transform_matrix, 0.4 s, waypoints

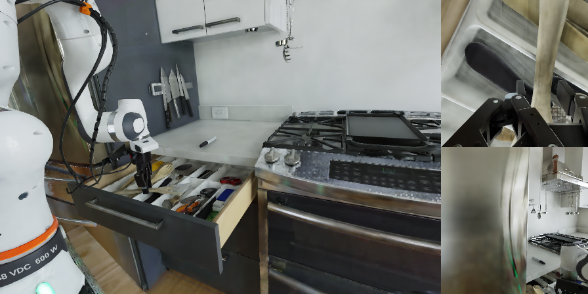R 367 228 -92, -1 0 -100, 72 69 -1, 42. Camera 13 -510 312, 69 64 -32, 66 -75 -8
matrix: -0.690 0.723 -0.009 0.367 0.724 0.690 0.000 0.228 0.006 -0.007 -1.000 -0.092; gripper: 0.042

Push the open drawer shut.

matrix: -0.826 0.563 -0.032 0.359 0.564 0.825 -0.043 0.226 0.002 -0.054 -0.999 -0.019
